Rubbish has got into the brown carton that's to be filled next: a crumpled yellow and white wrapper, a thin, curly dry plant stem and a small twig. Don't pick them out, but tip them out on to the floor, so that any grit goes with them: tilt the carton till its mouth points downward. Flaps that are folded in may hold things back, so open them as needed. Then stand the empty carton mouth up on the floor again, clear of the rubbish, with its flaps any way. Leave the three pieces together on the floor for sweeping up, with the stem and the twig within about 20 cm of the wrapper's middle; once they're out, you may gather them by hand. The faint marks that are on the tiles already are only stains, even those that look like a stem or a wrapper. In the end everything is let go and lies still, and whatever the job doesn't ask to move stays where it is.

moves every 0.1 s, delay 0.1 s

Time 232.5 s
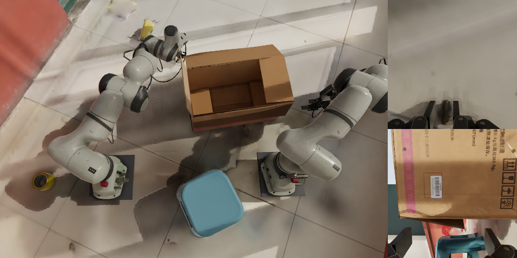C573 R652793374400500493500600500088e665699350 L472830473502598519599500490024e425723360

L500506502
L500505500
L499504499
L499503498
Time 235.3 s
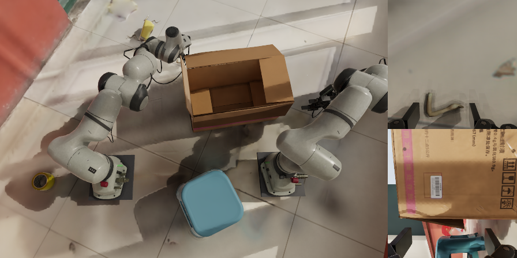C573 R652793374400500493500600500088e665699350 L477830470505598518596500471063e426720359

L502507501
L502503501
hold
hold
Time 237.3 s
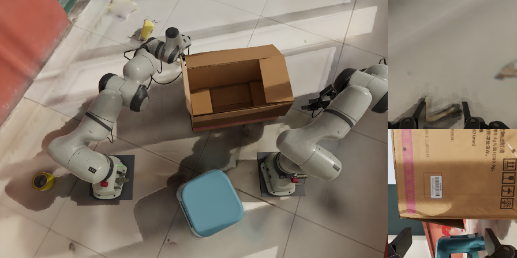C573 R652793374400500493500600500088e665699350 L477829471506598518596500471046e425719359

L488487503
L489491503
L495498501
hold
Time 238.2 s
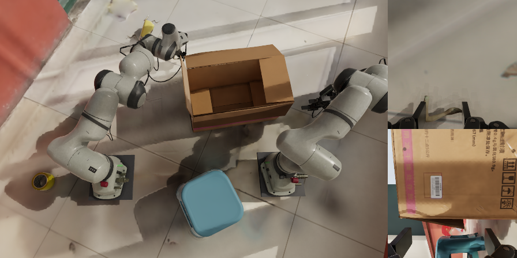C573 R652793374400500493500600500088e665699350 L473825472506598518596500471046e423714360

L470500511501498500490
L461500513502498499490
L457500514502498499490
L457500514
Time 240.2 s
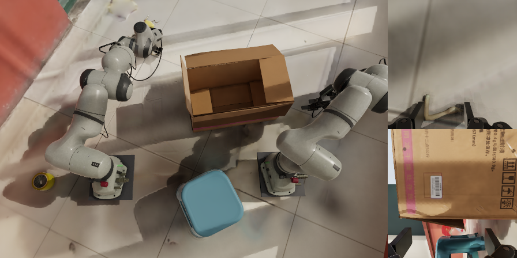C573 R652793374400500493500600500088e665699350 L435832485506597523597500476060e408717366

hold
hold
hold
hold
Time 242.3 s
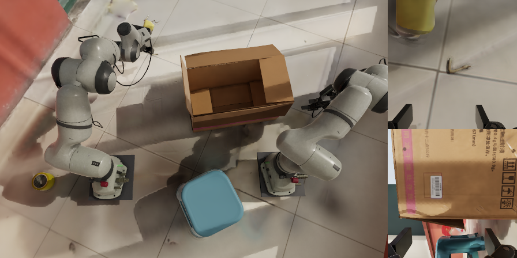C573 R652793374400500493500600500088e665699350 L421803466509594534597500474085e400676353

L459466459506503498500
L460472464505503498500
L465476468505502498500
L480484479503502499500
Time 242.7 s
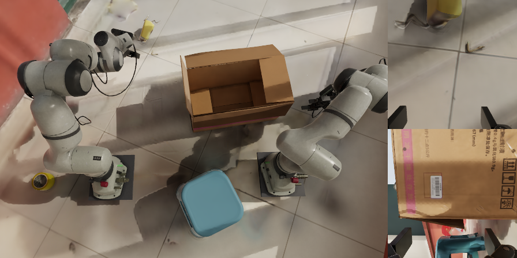C573 R652793374400500493500600500088e665699350 L403790452512591540596500472088e389660342

L489490486
L499496495
L501497499
L502499500
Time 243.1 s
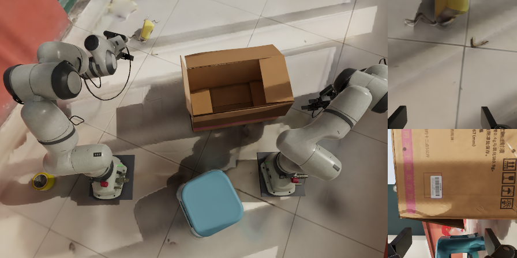C573 R652793374400500493500600500088e665699350 L400788449512590541596500471088e385656338

L503499500
hold
hold
hold
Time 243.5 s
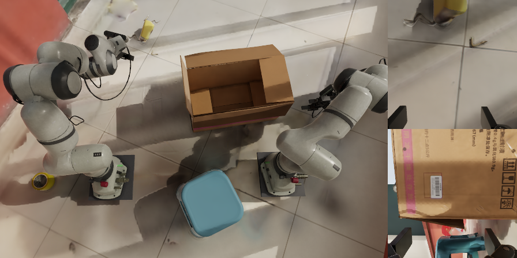C573 R652793374400500493500600500088e665699350 L401788449513590541596500471088e385656337

hold
hold
hold
hold
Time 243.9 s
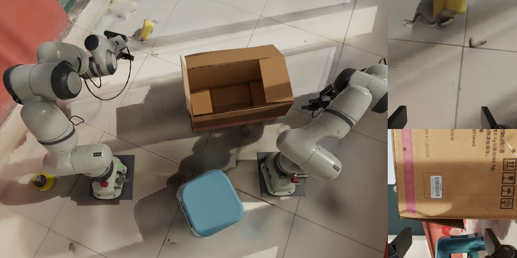C573 R652793374400500493500600500088e665699350 L401788449513590541596500470088e385656337

hold
hold
hold
hold
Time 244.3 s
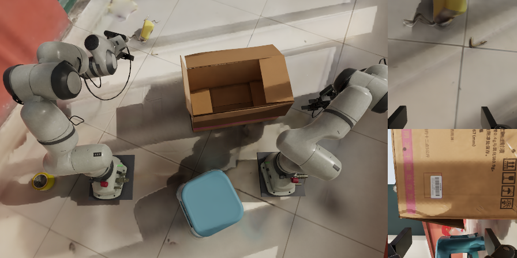C573 R652793374400500493500600500088e665699350 L401788449513590541596500470088e385656337

hold
hold
hold
hold
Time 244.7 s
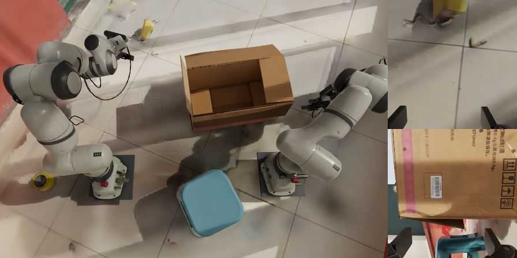C573 R652793374400500493500600500088e665699350 L401788449513590541596500470088e385656337

done
